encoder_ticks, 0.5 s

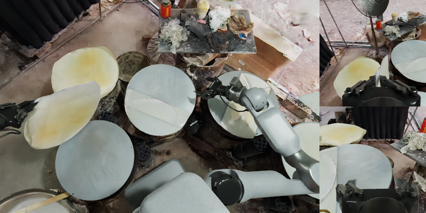R joints -135 29 105 114 65 -33 -32, 419 -448 922, 76 31 -58, 37 -93 -1, 88. L joints 76 60 -38 -76 -109 11 64, 573 202 1221, 44 -62 -65, -88 -46 -16, 9. Camera 127 -31 1899, 29 -18 -94, -52 -85 0
508,2380,3247,3341,2785,1673,1683,88,2917,2725,1619,1184,807,2172,2773,9

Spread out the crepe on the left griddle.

508,2380,3247,3341,2785,1673,1683,88,2742,2632,1681,977,891,2142,2742,0
